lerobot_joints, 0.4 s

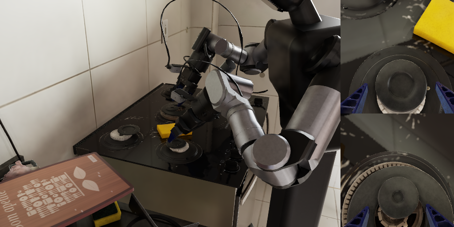R joints -14 -57 -4 -131 -57 84 -75, 395 -275 51, 54 21 -81, 37 -93 1, 65. L joints -41 40 -38 -132 34 84 57, 383 14 42, 52 -43 -74, -64 -77 0, 81. Camera 372 920 521, 4 -91 -40, -100 -4 -1
{"right_j1.pos": -13.9, "right_j2.pos": -56.8, "right_j3.pos": -3.6, "right_j4.pos": -130.5, "right_j5.pos": -57.5, "right_j6.pos": 84.3, "right_j7.pos": -74.6, "right_grip.pos": 63, "left_j1.pos": -41.4, "left_j2.pos": 39.6, "left_j3.pos": -38.0, "left_j4.pos": -131.8, "left_j5.pos": 34.5, "left_j6.pos": 83.5, "left_j7.pos": 56.9, "left_grip.pos": 78}

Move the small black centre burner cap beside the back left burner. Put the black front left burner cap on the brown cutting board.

{"right_j1.pos": -14.8, "right_j2.pos": -54.8, "right_j3.pos": 0.2, "right_j4.pos": -127.0, "right_j5.pos": -54.0, "right_j6.pos": 81.5, "right_j7.pos": -76.3, "right_grip.pos": 61, "left_j1.pos": -39.4, "left_j2.pos": 38.8, "left_j3.pos": -39.7, "left_j4.pos": -129.1, "left_j5.pos": 32.0, "left_j6.pos": 80.3, "left_j7.pos": 58.2, "left_grip.pos": 78}
